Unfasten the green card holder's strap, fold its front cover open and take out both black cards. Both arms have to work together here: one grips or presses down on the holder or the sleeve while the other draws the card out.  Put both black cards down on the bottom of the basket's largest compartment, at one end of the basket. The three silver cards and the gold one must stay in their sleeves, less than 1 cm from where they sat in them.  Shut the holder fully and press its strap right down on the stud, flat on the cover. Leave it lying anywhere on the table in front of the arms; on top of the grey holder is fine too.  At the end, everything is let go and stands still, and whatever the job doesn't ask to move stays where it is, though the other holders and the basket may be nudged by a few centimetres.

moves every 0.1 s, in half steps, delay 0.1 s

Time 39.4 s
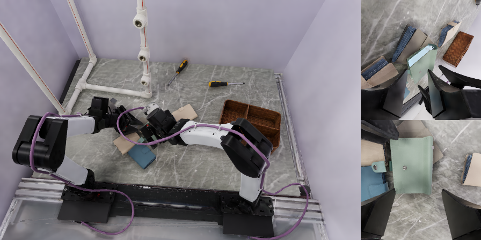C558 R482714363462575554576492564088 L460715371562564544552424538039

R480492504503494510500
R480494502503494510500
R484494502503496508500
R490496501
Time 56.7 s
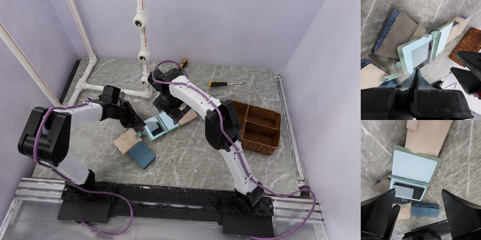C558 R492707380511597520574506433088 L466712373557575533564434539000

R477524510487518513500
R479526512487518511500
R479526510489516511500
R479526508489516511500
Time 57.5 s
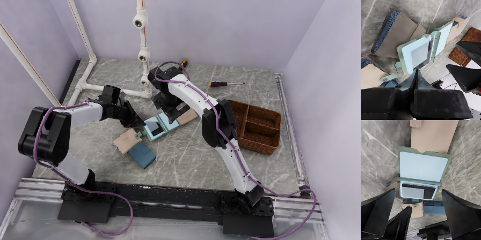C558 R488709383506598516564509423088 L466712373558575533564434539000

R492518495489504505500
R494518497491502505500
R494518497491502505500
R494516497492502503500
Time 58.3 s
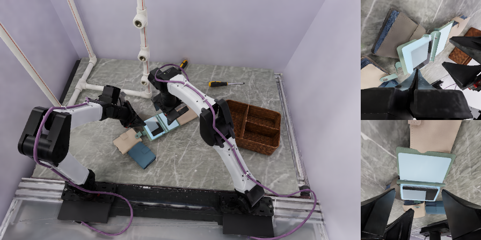C558 R487712383505599512562506422088 L466712373558575533564434539000

R500492500
R500492500
R500492500
R500492500
R500492500
R500492500
R500492500
R500492500 L511504509502494500500
R500494500 L524510518502488500500
R500494500 L530516523502486502500
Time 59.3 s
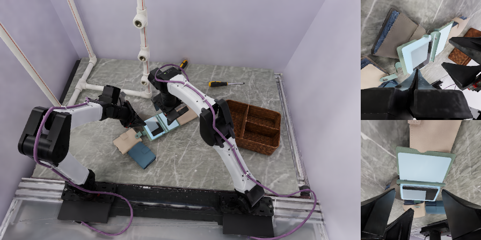C558 R487712383505599511562506422088 L466712374557575534563434540000

R500494500 L534522521502488502500
R502494500 L527524515502492500500
R502494500 L517524514504494500500
R502496500 L511524511
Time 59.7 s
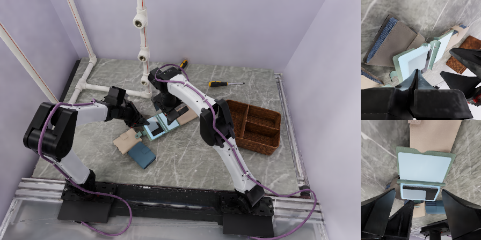C558 R487712383504599512562506422088 L469716376555576536561435544000

L510528505
R502504500 L508526497
R502506498 L507520491
R502506498 L505518486
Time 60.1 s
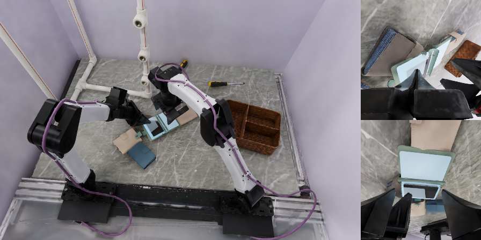C558 R487711383504599512562507422088 L470718379555574538560433544000

R502506500 L498520480
R502506500 L493520473
R502506500 L491520471
R500506498 L489520467496504504500
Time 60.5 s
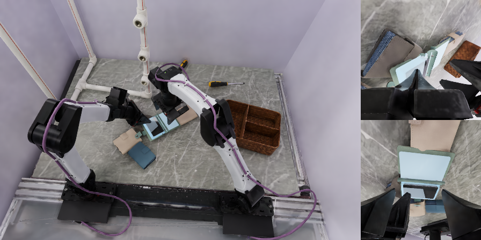C558 R487711383504599512562507422088 L470718380555574540559432543000

R500506500 L483520464496504504500
R500504498 L484520462495504506500
R500504500 L484520462495504506500
R500504498 L485520464493504507500
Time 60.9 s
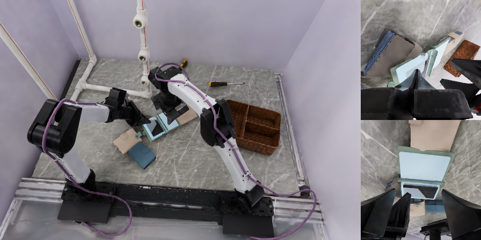C558 R487711383504599512562507422088 L470718380556572540559431543000

R500504500 L485520466493504507500
R500504500 L487520467493504507500
R500504500 L487520467493504505500
R500504500 L487518469493504505500
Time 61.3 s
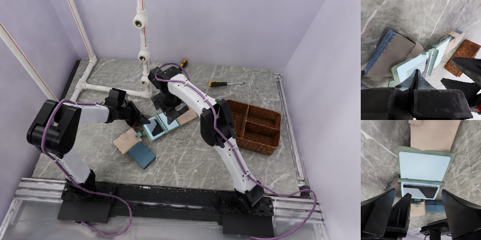C558 R487711383504599512562507422088 L469718379556572540559431542000

R500504500 L488518475493502505500
L494516483493502505500
R500504500 L495516485493500505500
R500504500 L495514487494500503500
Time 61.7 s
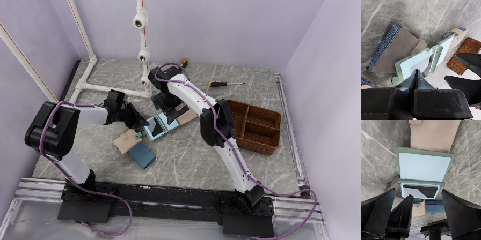C558 R487711383504599512562507422088 L469718377556573540560431541000

L495514489494500503500
R500504500 L497512490494500503500
L497512490494500503500
L497512490494500503500
L497510492
L497510492
L497510492
L497510492
L497510492
L497510492
L497510492
L497510492
L497510492
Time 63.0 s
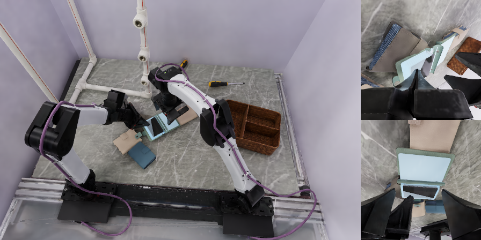C558 R487711383505599512562506422088 L469718377556573539560432541000

L497510492
R525510512496504500500 L497500492
R550520525492508499500 L497492490
R550520525492508499500 L497490492
R564530528488510501500 L498482496
R566536526486510501500 L500470504
R545530514488504503500 L501470510
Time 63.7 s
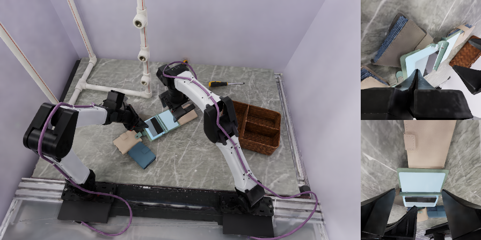C558 R496713388507599509556504417088 L467719373555576535562435544000

R539536514488502503500 L504468518508498497500
R533538511489500505500 L509466529513498495500
R520546506491498505500 L516458542519498490500
R510552503493498505500 L520454546523498488500
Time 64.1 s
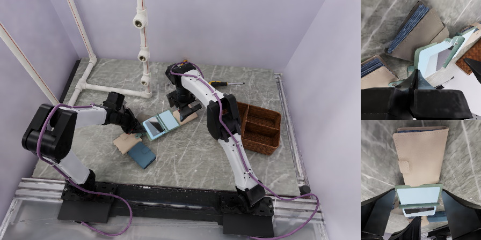C558 R503718391508600504552499415088 L465721369551581529565442549000

R498548502497496506500 L521452550523498488500
R490542501499496506500 L521452550523498488500
R482528498501496506500 L519454548523498488500
R476516496501496506500 L518456544521500488500
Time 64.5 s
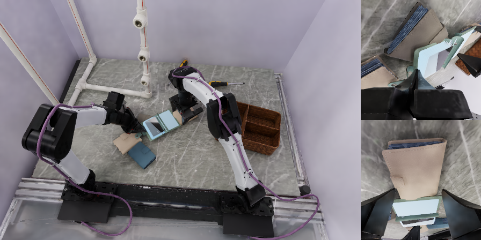C558 R505724391509600501551497414088 L465720370551580531564440548000

R475510492501496506500 L515468532515500491500
R473508489499496506500 L510482517509500493500
R469506483499496506500 L506494505
R466504483499496506500 L502500496
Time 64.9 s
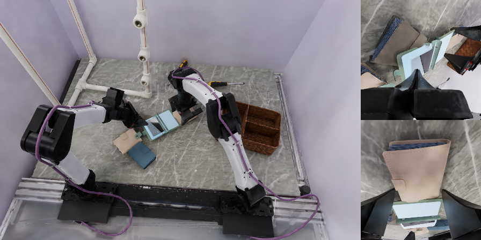C558 R504725391508600502552498414088 L467715375554575538562434543000

R466504481 L501504494
R466504483 L499504492
R473504485 L499506494
R477504488 L499506494
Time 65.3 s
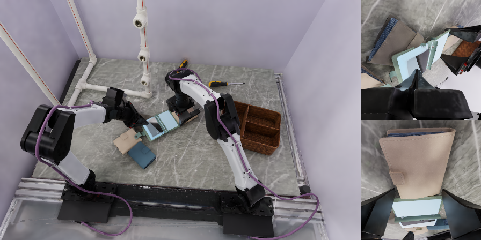C558 R501725389508600503553498415088 L468715376555574538561433542000

R481486490 L497506494
R483468492 L497506494
R479454490 L497506494
R473440489501500506500 L497506494
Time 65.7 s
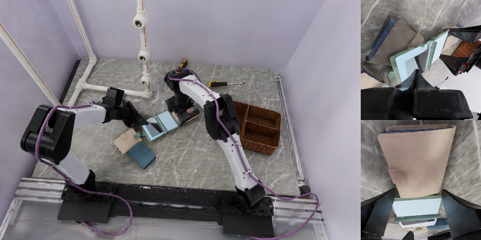C558 R501725389508600503553498415088 L468715376555574538561433542000

R458444478503498506500 L497506494
R449454467504498504500 L499506494
R447458467506498505500 L499506494
R458458478507500507500 L498504496
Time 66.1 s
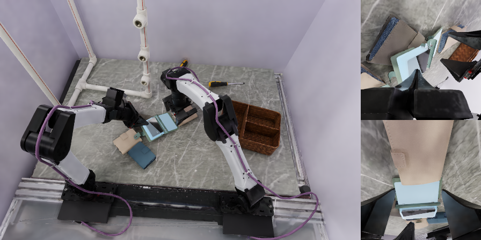C558 R497721387508600503553498415088 L468715375555574538561433543000

R465456489509500507500
R472454495511502507500
R470452495511500507500
R469450493513500507500
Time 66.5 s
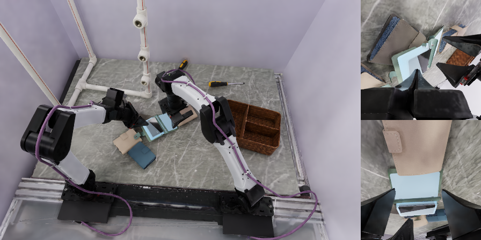C558 R493721384508600503553498415088 L468715375555575538561433543000

R469448493513500507500
R470446495513500507500
R470444497513500509500
R474444500513500509500
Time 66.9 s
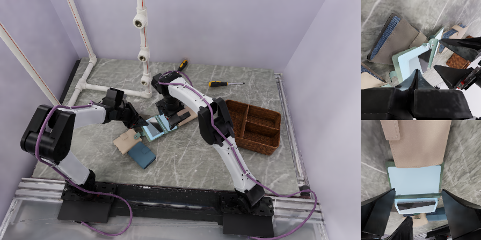C558 R490720382509600504554499416088 L468715375555575538561434543000

R478444502513500509500
R482444504513500509500
R483446506513500509500
R485448507511500509500
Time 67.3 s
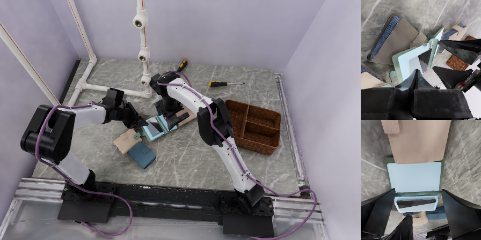C558 R489720381509600505553499415088 L468715375555575538561434543000

R485450505511498509500
R485456505509498507500
R490468503508498505500
R496488502
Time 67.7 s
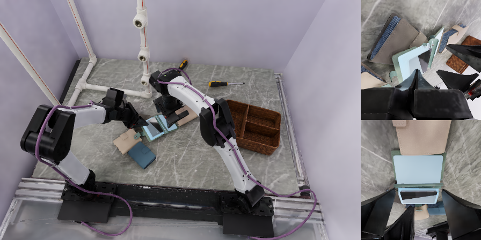C558 R488714382505599509554505416088 L468715375555575538561434543000

hold
R502508500
R502508500
R502508500
R502508500
R502506500
R502506500
R502506500
R500506502
R500506500
R500516500498502498500 L506496505500502502500
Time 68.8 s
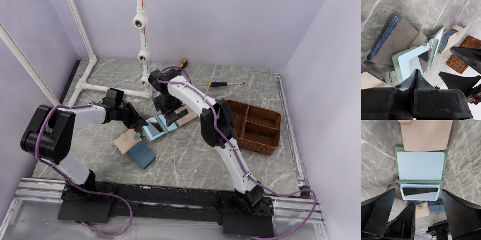C558 R487712382505599511554506416088 L468715375555575538561434543000

R502530498 L511494509500506502500
R500540496497502494500 L511504511
R503546494495502493500 L512510517
R501550494495502493500 L510514517
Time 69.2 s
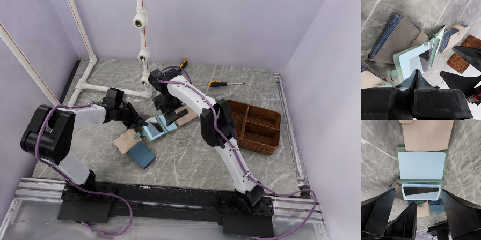C558 R487712382505599511554507416088 L468715374554575537561434544000

R499542494497502494500 L510518519
R495532493 L512516521506502499500
R495530491 L512516521506502499500
R493528491 L510518517506502499500
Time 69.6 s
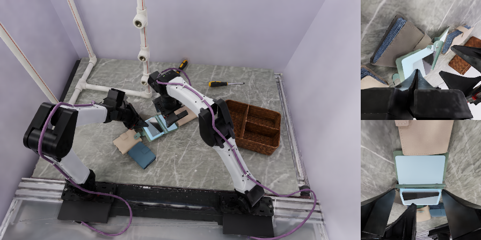C558 R487715382507599510553505415088 L468718375554576536562435544000

R493528489 L509516513
R491530489 L507516509
R493530491 L506516505
R495530491 L506518503
